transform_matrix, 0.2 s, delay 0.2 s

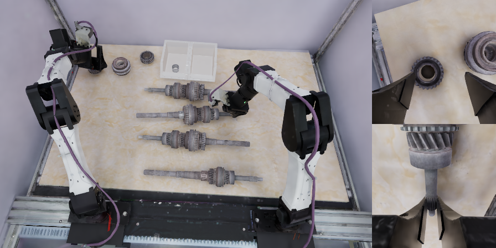R 399 -158 28, -3 36 -93, 99 12 2, 17. L 615 447 62, 73 -23 -64, -26 -96 5, 90. Camera -81 16 840, 46 2 -89, 4 -100 0
right matrix: -0.114 0.993 -0.028 0.399 0.925 0.117 0.362 -0.158 0.362 0.015 -0.932 0.028; gripper: 0.017
left matrix: 0.631 -0.258 0.732 0.615 -0.129 -0.965 -0.229 0.447 0.765 0.050 -0.642 0.062; gripper: 0.090

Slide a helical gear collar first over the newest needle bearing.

right matrix: -0.116 0.993 -0.029 0.399 0.925 0.119 0.361 -0.158 0.362 0.015 -0.932 0.027; gripper: 0.000
left matrix: 0.635 -0.210 0.744 0.617 -0.131 -0.978 -0.164 0.466 0.762 0.006 -0.648 0.062
